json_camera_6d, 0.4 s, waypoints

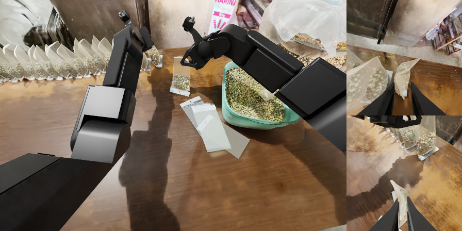R 39 -191 549, -63 9 77, 54 -67 52, 10. L -114 -289 628, 15 -34 93, 90 -35 -27, 25. Base. Camera 517, 1 -50 -87
{"right": {"position": [0.039, -0.191, 0.549], "rotation": [-0.558, -0.741, -0.374, 0.535, -0.666, 0.520], "gripper": 0.010}, "left": {"position": [-0.114, -0.289, 0.628], "rotation": [-0.418, -0.872, -0.254, 0.896, -0.351, -0.272], "gripper": 0.025}, "base": [0.000, 0.000, 0.000]}

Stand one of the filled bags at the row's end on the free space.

{"right": {"position": [0.039, -0.191, 0.549], "rotation": [-0.559, -0.740, -0.374, 0.535, -0.666, 0.520], "gripper": 0.006}, "left": {"position": [-0.119, -0.293, 0.628], "rotation": [-0.418, -0.871, -0.258, 0.898, -0.353, -0.263], "gripper": 0.008}, "base": [0.000, 0.000, 0.000]}
